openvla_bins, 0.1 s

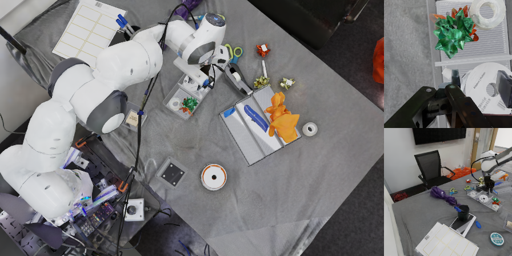R 12 -179 1326, -18 48 86, -73 -65 21, 45. Camera 1351, 0 -23 -97

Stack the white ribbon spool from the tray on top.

128 127 130 128 127 127 130
